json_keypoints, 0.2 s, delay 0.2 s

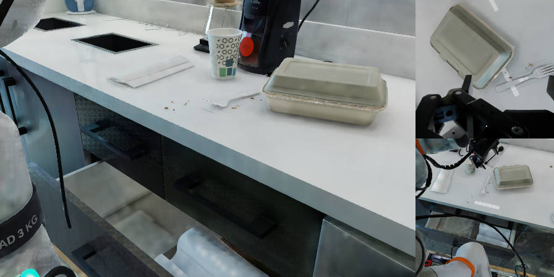R 520 62 263, 16 -39 -91, -80 48 -34, 88. Camera -73 -385 309, 66 60 -46, 67 -74 0
{"arm": {"points": [501.8, 108.3, 372.4, 564.0, 35.5, 282.1, 476.9, 87.9, 244.8]}}

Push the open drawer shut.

{"arm": {"points": [424.0, 118.7, 341.3, 465.5, 43.6, 241.3, 405.5, 129.1, 211.2]}}
